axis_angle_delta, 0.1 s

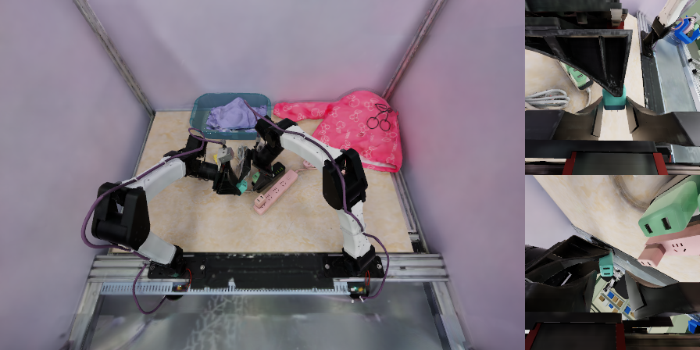R 264 53 143, -31 63 -71, -21 -78 -59, 59. L 254 89 131, -10 -93 -36, -92 -5 39, 41. Camera -107 -21 856, 49 3 -87, 0 -100 -3

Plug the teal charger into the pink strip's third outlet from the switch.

right position: -0.4 1.5 -0.4; rotation: 0.74 0.65 -0.17 2.1; gripper: 4.3
left position: 0.0 0.0 0.0; gripper: 2.7
